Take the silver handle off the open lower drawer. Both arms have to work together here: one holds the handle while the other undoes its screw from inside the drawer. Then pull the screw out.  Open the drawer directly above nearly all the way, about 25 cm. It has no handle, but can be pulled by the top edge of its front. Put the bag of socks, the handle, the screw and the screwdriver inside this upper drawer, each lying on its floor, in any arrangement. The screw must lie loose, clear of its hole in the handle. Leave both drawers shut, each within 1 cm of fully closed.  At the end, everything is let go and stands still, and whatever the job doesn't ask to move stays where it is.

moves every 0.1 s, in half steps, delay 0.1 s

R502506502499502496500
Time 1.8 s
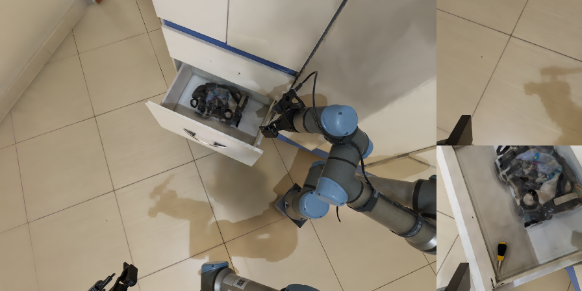C575 R542697329462586534570502572088 L414696202463586535571502570088

R507524509500504488500
R517548516500508474500
R528568524502510461500
R539582530504514447500
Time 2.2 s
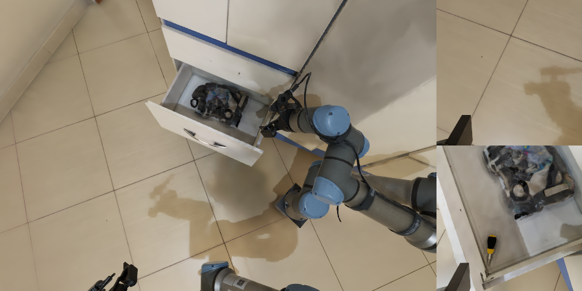C575 R545704331476590536572492569088 L414696202463586535571502570088

R550582537508514436500
R557576542513512427500
R560556547520506422500
R553536552528498419500
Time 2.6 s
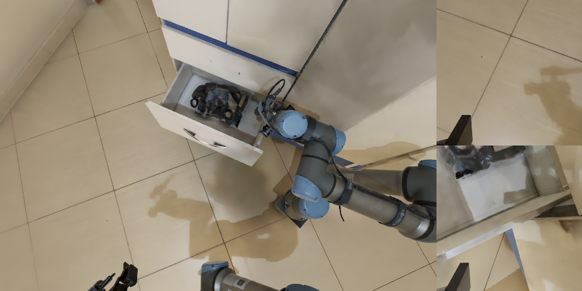C575 R554717337514590542568461562088 L414696202463586535571502570088

R539510557535488415500
R515488558537480415500
R487472559539470417500
R454460558538462423500
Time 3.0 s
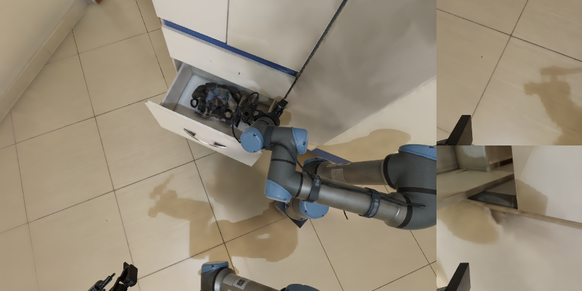C575 R559718349554555564524417551088 L414696202463586535571502570088

R425458550535454430500
R401466540530450434500
R383476529525448441500
R377488517520448448500
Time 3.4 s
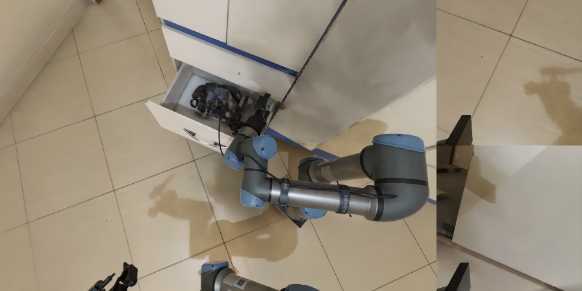C575 R543711357545517588472409532088 L414696202463586535571502570088

R384500506514454457500
R401508500509460466500
R424512496504470475500
R453510495502482486500
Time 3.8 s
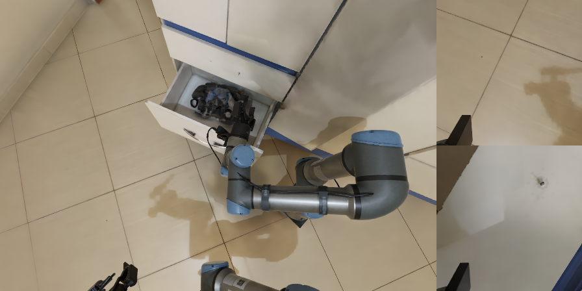C575 R526711358525503597447417516088 L414696202463586535571502570088

R477506498501494494500
R494502499
hold
hold
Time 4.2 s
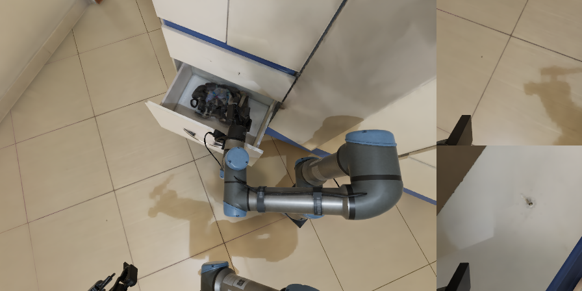C575 R522712357520501598443419512088 L414696202463586535571502570088

hold
R496498503500498498500
R491496507501494496500
R478490516501490492500
R467486523500486490500
R456484529499480484500
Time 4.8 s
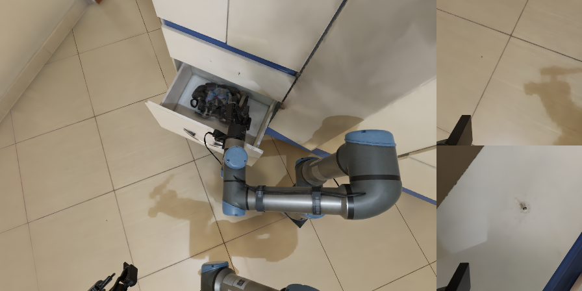C575 R519711359514500599439421509088 L414696202463586535571502570088

R448488532499474482500
R439496536495470479500
R433508537488468478500
R431522535482468475500
